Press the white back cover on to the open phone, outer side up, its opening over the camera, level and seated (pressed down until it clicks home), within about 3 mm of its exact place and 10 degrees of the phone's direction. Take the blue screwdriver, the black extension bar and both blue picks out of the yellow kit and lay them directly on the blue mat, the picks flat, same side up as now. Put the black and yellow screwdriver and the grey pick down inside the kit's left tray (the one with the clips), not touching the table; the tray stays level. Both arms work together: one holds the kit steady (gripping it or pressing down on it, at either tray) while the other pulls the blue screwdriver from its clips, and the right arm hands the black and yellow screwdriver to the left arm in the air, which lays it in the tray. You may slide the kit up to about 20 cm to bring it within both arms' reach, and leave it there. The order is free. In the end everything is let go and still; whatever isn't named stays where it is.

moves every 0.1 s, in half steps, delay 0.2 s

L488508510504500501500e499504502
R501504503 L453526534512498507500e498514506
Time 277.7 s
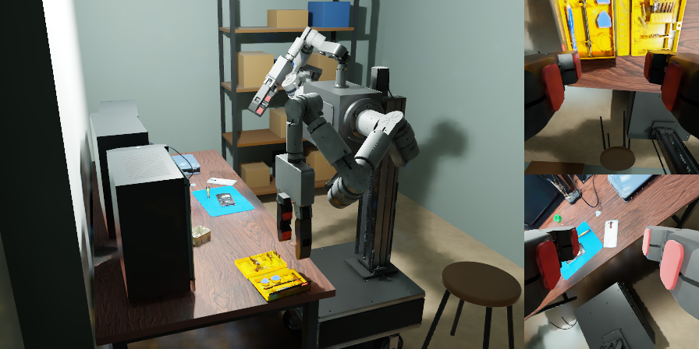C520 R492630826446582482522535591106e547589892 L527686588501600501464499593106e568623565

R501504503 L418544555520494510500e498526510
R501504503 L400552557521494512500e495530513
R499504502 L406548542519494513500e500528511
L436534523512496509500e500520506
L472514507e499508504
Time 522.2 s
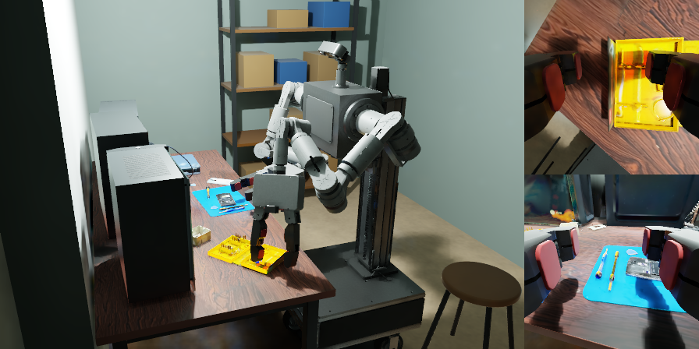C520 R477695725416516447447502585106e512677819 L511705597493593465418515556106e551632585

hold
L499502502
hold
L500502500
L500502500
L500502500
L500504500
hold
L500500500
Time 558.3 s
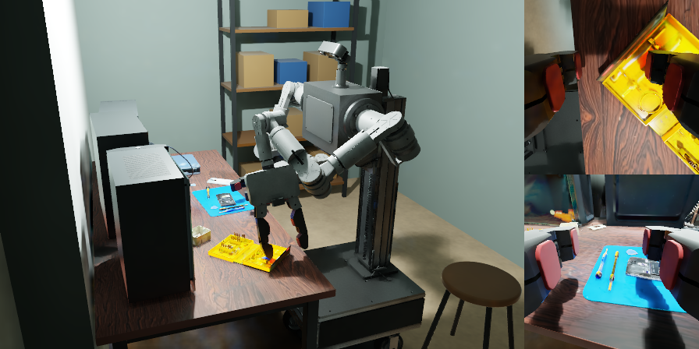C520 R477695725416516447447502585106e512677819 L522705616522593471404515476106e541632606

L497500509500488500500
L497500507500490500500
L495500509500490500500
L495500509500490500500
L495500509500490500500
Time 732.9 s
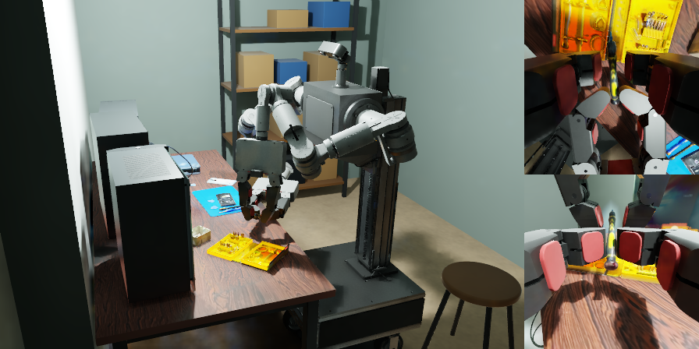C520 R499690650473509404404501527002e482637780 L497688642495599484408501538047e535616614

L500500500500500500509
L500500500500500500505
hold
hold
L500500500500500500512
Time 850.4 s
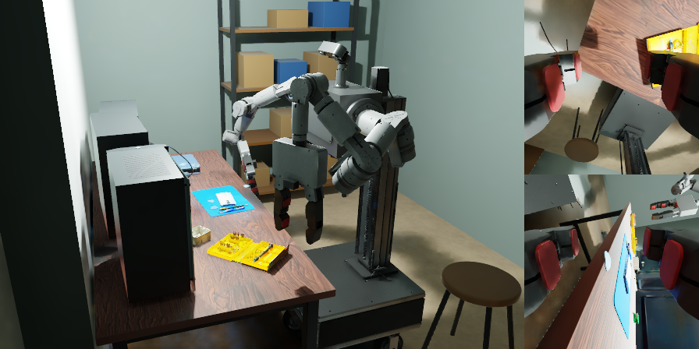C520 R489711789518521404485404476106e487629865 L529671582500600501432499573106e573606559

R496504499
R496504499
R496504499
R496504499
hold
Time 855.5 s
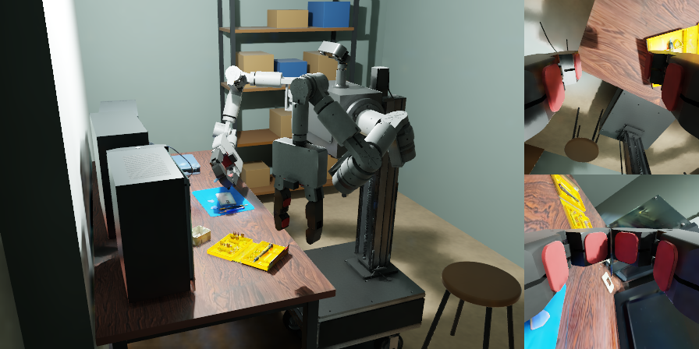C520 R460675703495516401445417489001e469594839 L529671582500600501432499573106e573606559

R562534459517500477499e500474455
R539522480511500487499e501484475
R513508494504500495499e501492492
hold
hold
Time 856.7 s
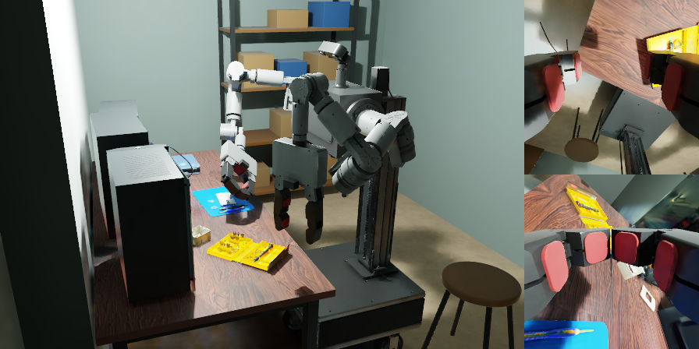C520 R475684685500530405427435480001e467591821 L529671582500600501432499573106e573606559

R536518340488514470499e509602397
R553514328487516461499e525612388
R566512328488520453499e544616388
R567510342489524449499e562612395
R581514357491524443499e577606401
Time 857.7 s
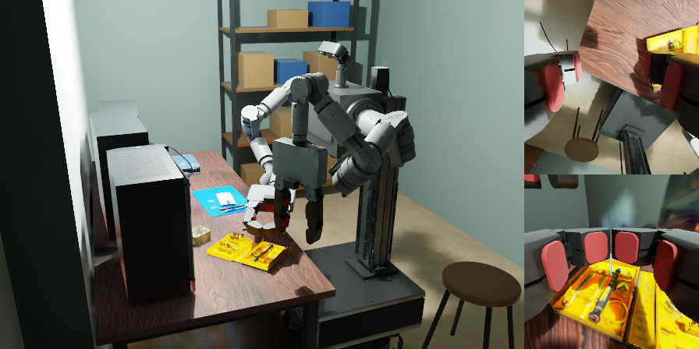C520 R502691612483519403402504518001e489639773 L529671582500600501432499573106e573606559

R515504488499502491499e514508492
R503502499e500494496
Re496490494
Re498490495
Re498490495
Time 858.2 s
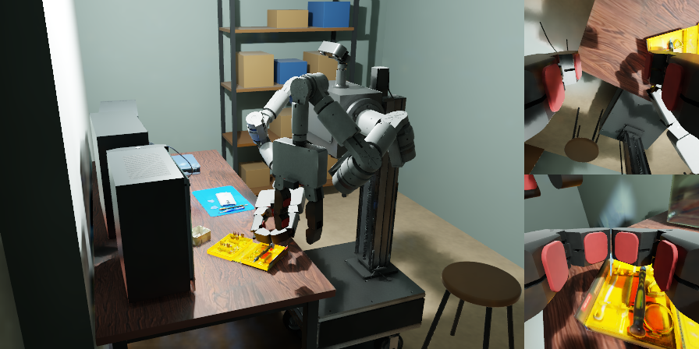C520 R508693607481522404404518523001e497645769 L529671582500600501432499573106e573606559

Re498490495
Re498490495
R500508500
R500514500
R500516500
R500512500e513530516
R500510500e515534518
R502512501
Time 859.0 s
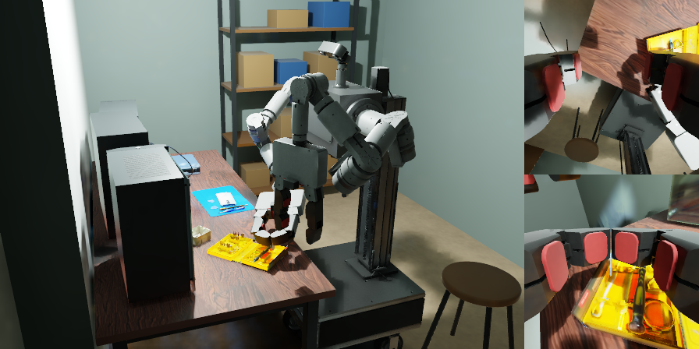C520 R508695607481522404404518523001e498647770 L529671582500600501432499573106e573606559

R500512500
R501510498
R500508500e515524512
R502506501e515528516
R502508501
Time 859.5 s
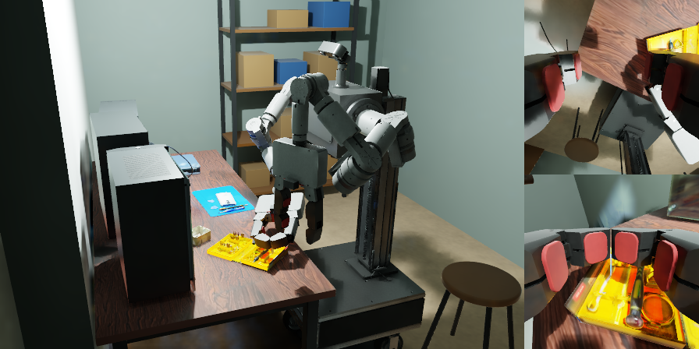C520 R507698607481522404404518523001e501652772 L529671582500600501432499573106e573606559

R502506501
R500506500
R500506500e514518509
R503504499e517522513
R502506501
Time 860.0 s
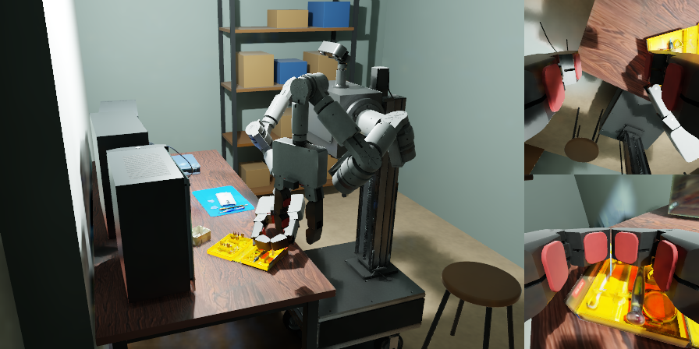C520 R508700607481522404404518523001e503655774 L529671582500600501432499573106e573606559

R500506500
R500506500
R500504500
R500504500e514516509
R500504500e515520510
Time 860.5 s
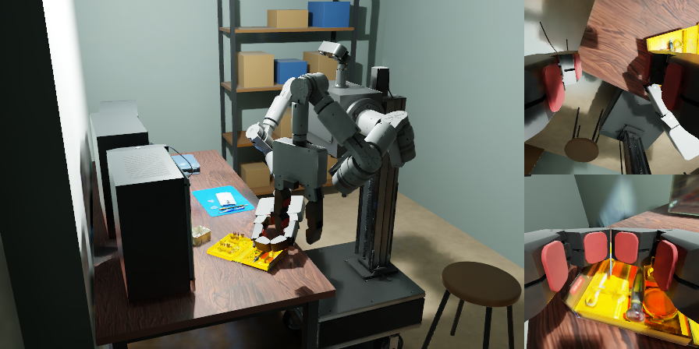C520 R508701607481522404404518523001e506658775 L529671582500600501432499573106e573606559

R502508501
R500504500
R500502500
R500502500
Re511510506
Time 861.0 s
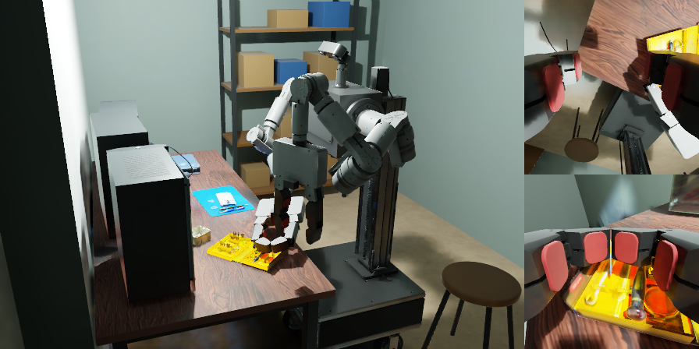C520 R508702607482522404404518522001e508661776 L529671582500600501432499573106e573606559

Re511510506
hold
hold
hold
R500500500500500500515
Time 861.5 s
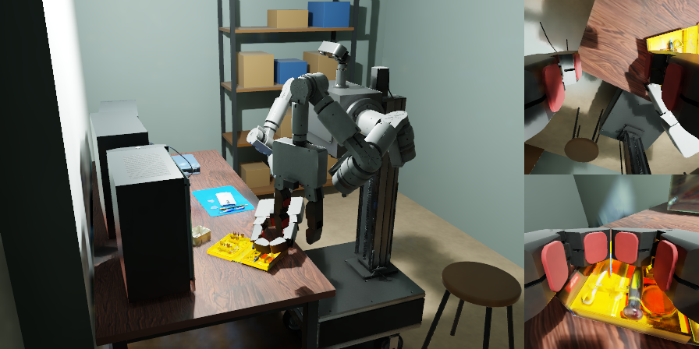C520 R507703607481522404404518523001e509662777 L529671582500600501432499573106e573606559

R500500500500500500515
R500494500502500501526
R500488500500500500514
R501482503501500498517e504508508
R500476504500500500519e498506510
R498468510500500500526
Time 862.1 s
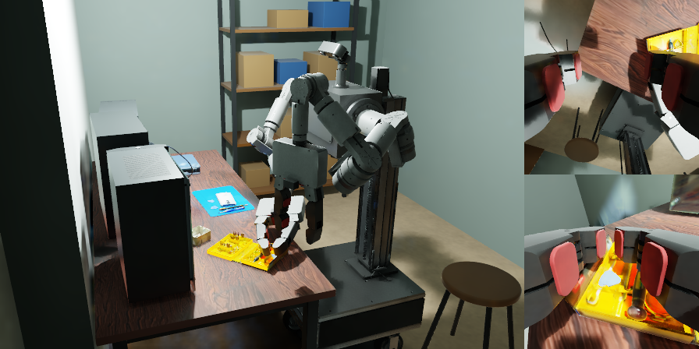C520 R508701607482523404404517522037e508662777 L529671582500600501432499573106e573606559

R501462513501500498529
R501460520501502498527
R501460526500502500531
R503464533500500500518
R507466539500500500520
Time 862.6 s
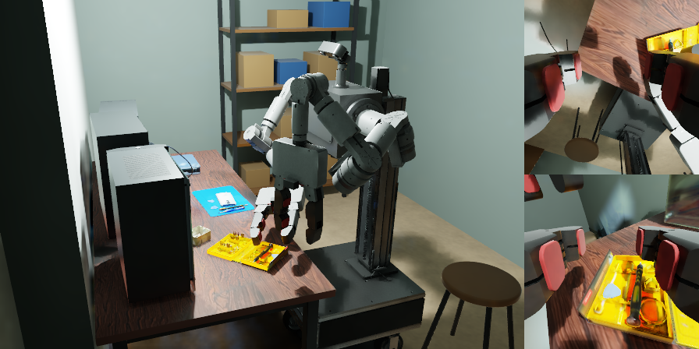C520 R508691610481522404404518523091e504660780 L529671582500600501432499573106e573606559

R502482529e490506522
R500494513e503510514
R500496506
R502498507
R500496506
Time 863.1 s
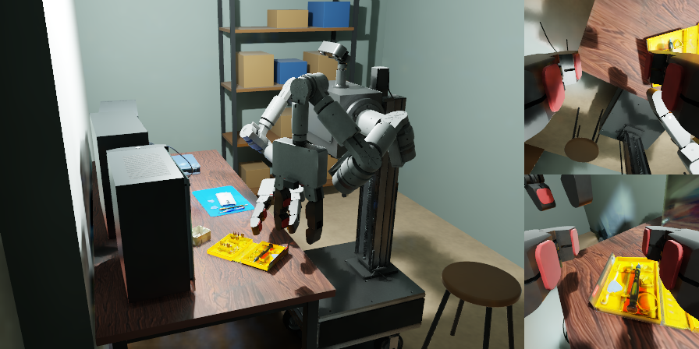C520 R510685617481522404404518523106e499660784 L529671582500600501432499573106e573606559

R500496504
R500498504
R500498504
R499498504
R500496504e505510508
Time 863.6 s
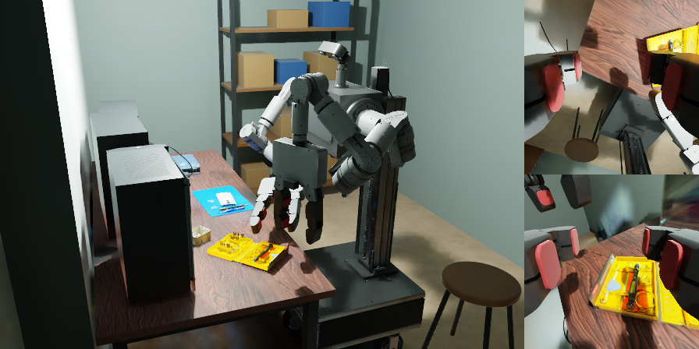C520 R510684618481522404404518523106e499660785 L529671582500600501432499573106e573606559

R500498504e507510509
R500500504
R499496504
R500496504
R500498504
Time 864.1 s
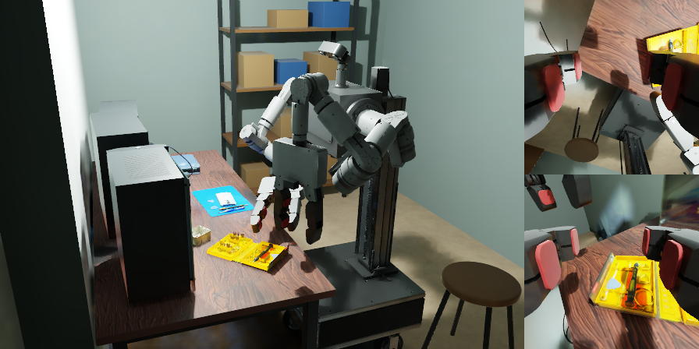C520 R510684620481523404404518523106e499661786 L529671582500600501432499573106e573606559

R500498504
hold
hold
hold
hold
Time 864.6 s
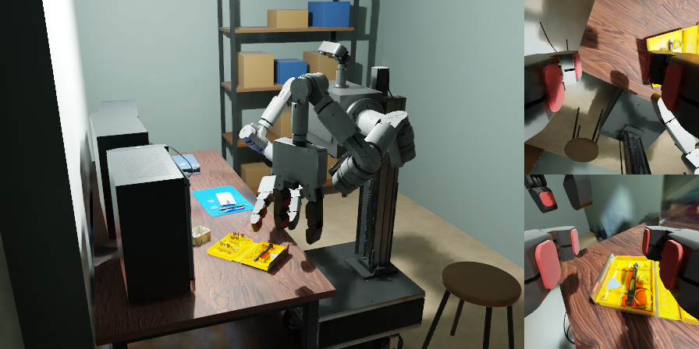C520 R510684620481522404404518523106e499661787 L529671582500600501432499573106e573606559

hold
hold
hold
hold
hold
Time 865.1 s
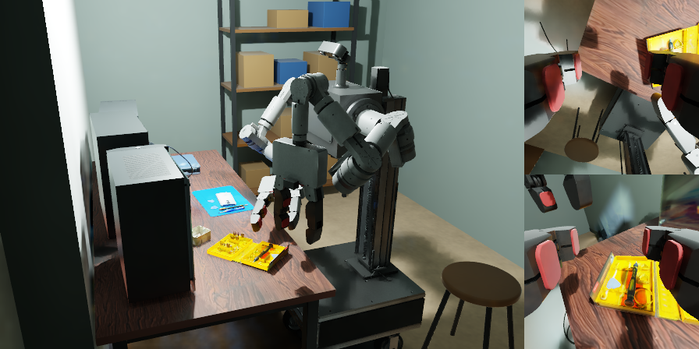C520 R510684620481522404404518523106e499661787 L529671582500600501432499573106e573606559

hold
hold
hold
hold
hold
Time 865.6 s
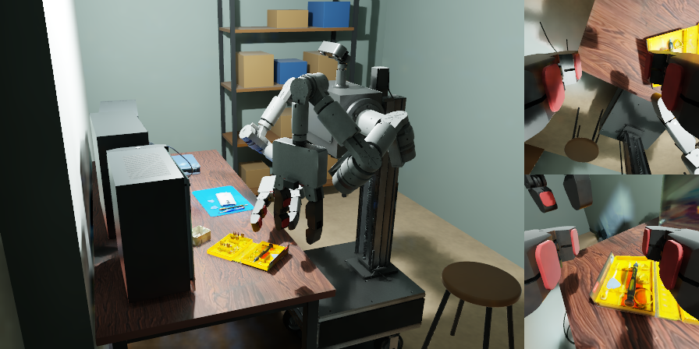C520 R510684620481522404404518523106e499661787 L529671582500600501432499573106e573606559

done
